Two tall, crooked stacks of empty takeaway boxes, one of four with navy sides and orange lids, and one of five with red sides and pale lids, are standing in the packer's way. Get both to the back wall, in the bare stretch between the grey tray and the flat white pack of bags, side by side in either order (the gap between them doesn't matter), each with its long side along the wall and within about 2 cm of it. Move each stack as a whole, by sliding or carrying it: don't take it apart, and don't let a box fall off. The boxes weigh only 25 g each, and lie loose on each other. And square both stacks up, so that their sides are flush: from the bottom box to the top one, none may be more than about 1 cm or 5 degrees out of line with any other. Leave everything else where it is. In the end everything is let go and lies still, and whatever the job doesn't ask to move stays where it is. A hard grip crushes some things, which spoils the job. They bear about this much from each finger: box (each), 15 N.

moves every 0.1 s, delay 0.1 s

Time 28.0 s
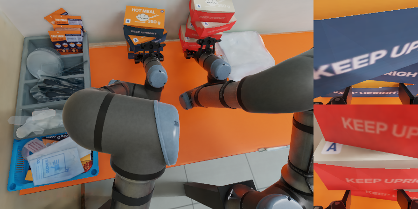C567 R566683413486558580599500516070 L502682402487557581599500516070

R500501505 L499503504
R500501505 L498503504
R499500505 L498503504
R499500504 L498503504
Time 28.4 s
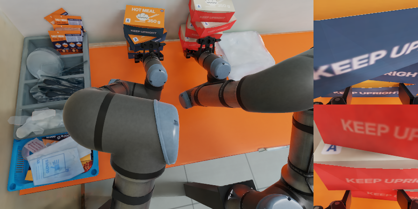C567 R566683414486558581599500516070 L502682403487557581599500516070

R499500504 L498503504
R500500503 L499502503
R500500503 L499502502
R500500502 L499503501
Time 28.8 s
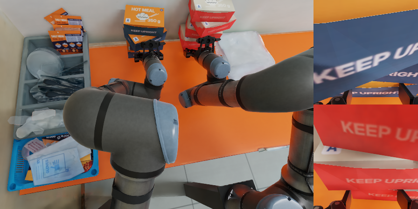C567 R565683414486558581599500516070 L502682404487557581599500516070

L499503501
L499503500
L499503500
L499502500
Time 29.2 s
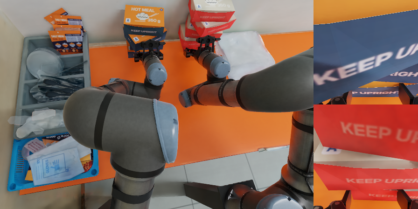C567 R565683415486558580599500517070 L501683404487558581599500516070

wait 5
R500500501 L501499501
L500499502
R500500502 L500499503
L500500502
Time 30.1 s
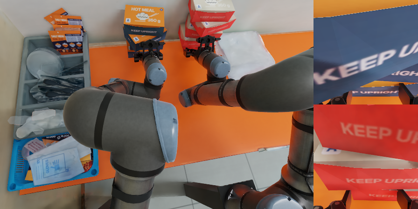C567 R565683415486558580599500517070 L501683404487558580599500516070

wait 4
R500500501 L500500501
R499500501 L500500502
R499500502 L500500503
L499500502
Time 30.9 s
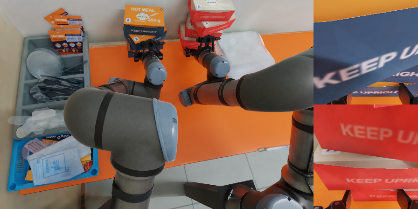C567 R565683416486558580599500517070 L501683405487558580599500516070

hold
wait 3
R501500494 L501500495
R502500488 L502500489
R505489472 L505489472
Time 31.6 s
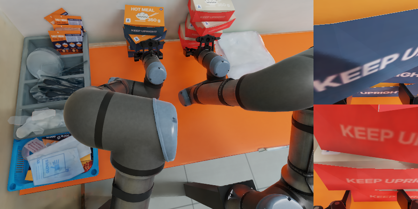C567 R565683416486558580599500517070 L501683405487558580599501516070

R507478457 L508477458
R510467446 L512465446
R511461438 L513459438
R515459464504500500512 L517453453506500500518
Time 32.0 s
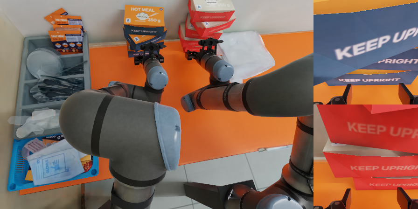C567 R567679407486558580599500517070 L502680397486558580599501516070

R518460491508500501512 L521448470511500501518
R517467510508500501518 L517458490511500501518
R515474519508500501517 L512470505508500501517
R511480521506500501507 L506481514505500501500
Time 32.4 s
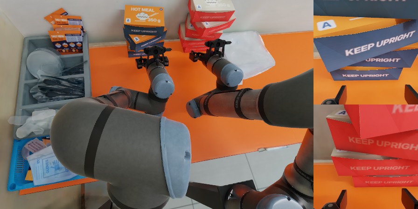C567 R570671402486555583599500517081 L506670388486553583599500516085

R508484520505500501505 L502488519503500500500
R504491520503500501500 L500494521
R501494521 L498498522
R499496521 L497499523
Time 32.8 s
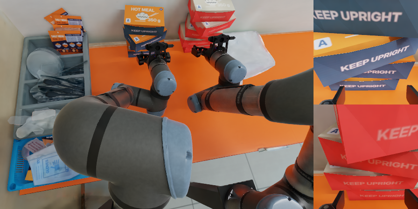C567 R572666407485551585599500517087 L507666392486550585599500517087

R498498522 L497499524
R497499522 L497499524
R497500522 L497499524
R497500522 L496499524
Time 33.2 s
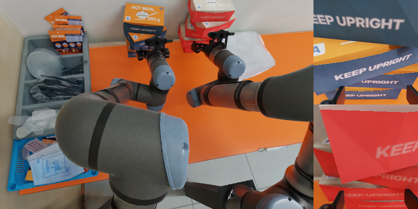C567 R572666412485550585599500517087 L506666398486550585599500517087

R497500521 L496500523
R497500518 L496500523
R498500514 L497500523
R499500510 L498500519
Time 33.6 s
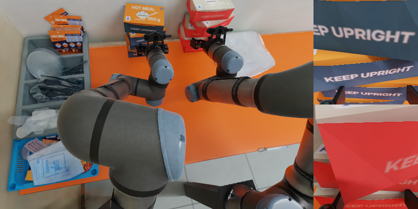C567 R571665417485550585599500517087 L505665404486550585599500517087

R500500506 L498499516
R501500497 L499499510
R502500490 L500500506
R503497484 L501500497
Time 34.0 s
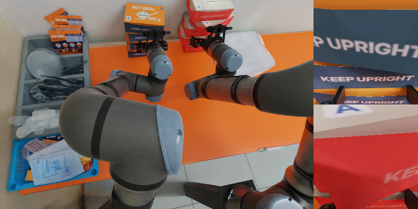C567 R571666419485550585599500517087 L504665408486550585599500517087

R504493481 L502500490
R506480466 L506488471
R509469451 L509475453
R508469452 L510470453
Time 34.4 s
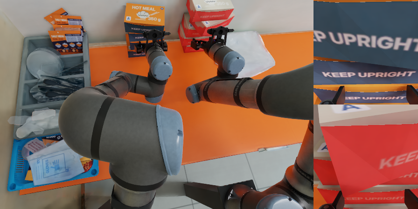C567 R572664414485550585599500517087 L504666406486551585599500517087

R508472457 L509472458
R507475461 L500470471
R507476463 L491468481
R509473473500501500494 L486466489
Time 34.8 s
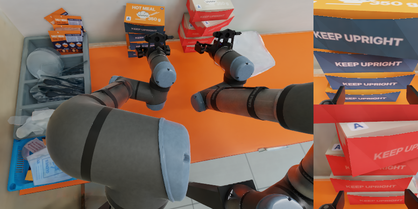C567 R574657403485550585599500517087 L506659396486551585599500517087

R512471482500501500494 L482467493
R513472491500500500478 L484474502
R513473496500500500479 L488482509
R513475499500500500484 L492488515
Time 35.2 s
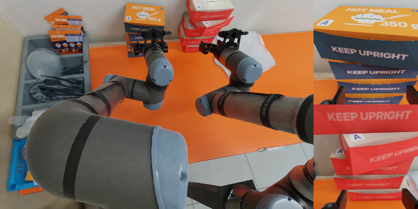C567 R576651398486550585599500517081 L502652394486551585599500517087

R512476500500500500485 L494492520
R512477501 L496494522
R512476502 L496498523
R512476502 L496499524
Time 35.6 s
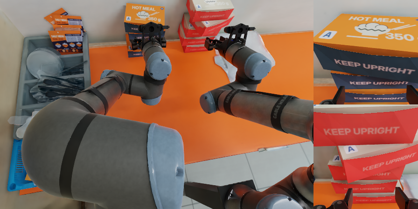C567 R579645398486550585599500517065 L500650399486550585599500517087

R512477502 L496499523
R511477502 L497499521
R511477502 L497499519
R508482505 L498499515
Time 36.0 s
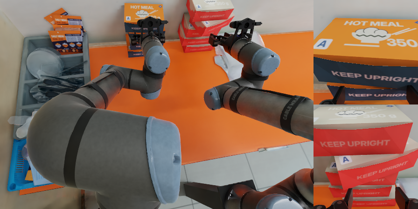C567 R582640399486550585599500517065 L499649404486550585599500517087

R505487507 L499499511
R502491512 L500500507
R499494516 L500500504
R498496520 L500501499
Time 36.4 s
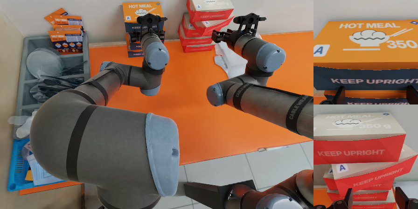C567 R583636401486550585599500517065 L498649407486550585599500517087

R497498522 L499501494
R497498523 L499502491
R496498523 L498502488
R496498524 L498500487
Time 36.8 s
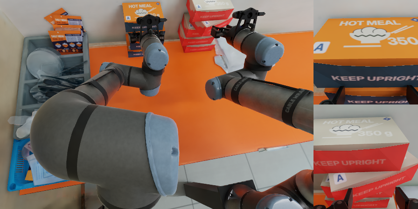C567 R582636406485550585599500517065 L498650406486551585599500517087

R496499523 L498499487
R496499523 L497501488
R496499523 L496502489500502500500
R496499524 L496504491499502500500
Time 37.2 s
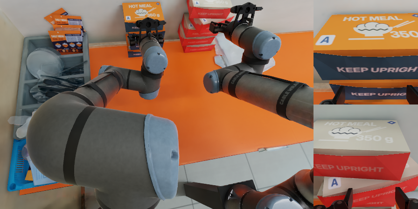C567 R581635411485550585599500517065 L497651404486551585599500517087

R496498523 L495505492499503499500
R497499520 L495506493498503499500
R498499516 L495507494498504498500
R499499510 L495508495497505498500
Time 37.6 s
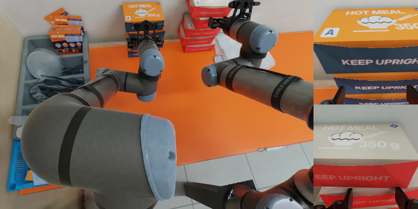C567 R580635417485550585599500517065 L496653402488552585599500514087

R500500506 L495508495497505498500
R503502498 L495508496497505498500
R507504492 L495509496497505498500
R510506487 L494510496496506498500
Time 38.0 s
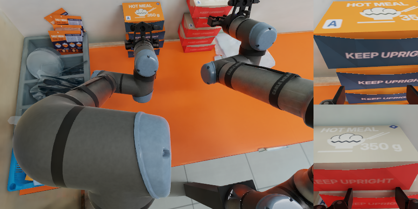C567 R580635419485550585599500517065 L494656401492554584599499511087

R511506484 L495509496497505498500
R511509487499499500500 L494509496497506498500
R510513490498497500500 L495509496497505498500
R509517493497496500500 L495509496497505498500
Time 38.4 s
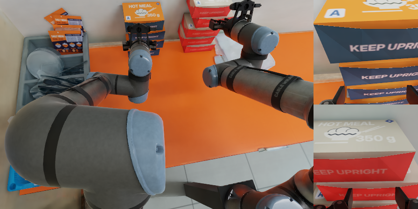C567 R582637416485551585599500517065 L493659400497557582600497506087

R509520496497495500500 L495509496496505498500
R508523497496495501500 L495509496496505498500
R508524497496494501500 L494509496496506498500
R508525498495494501500 L494509496496506498500
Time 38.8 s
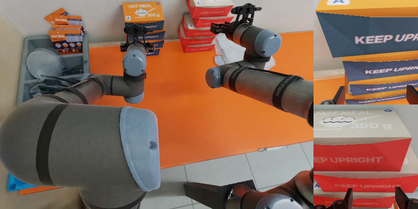C567 R584641415482553583598501521065 L491662399501560580600496502087

R508524498495494501500 L495509497497506498500
R508524498495494500509 L495509497497505498500
R508524499495494500509 L495509497497505498500
R508524499495493500509 L495510496497505498500
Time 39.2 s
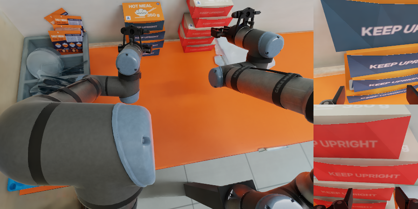C567 R586647414477556580597503525065 L490664399506562578600494498087

R508524500495493501509 L495510496497505498500
R507524500494493501500 L495511496496505498500
R507524500494493501500 L494511496496505498500
R507524500494493501500 L494511496496505498500
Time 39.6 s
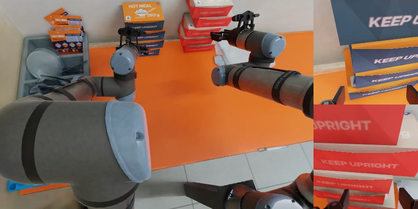C567 R588652414473559576595504531075 L488667398510564576600492494087

R507524499494493501506 L495511498496506498500
R507524499494493501506 L495511499496506498500
R507524499494493501506 L496512500496506498500
R507524499494493501506 L496512501496505498500
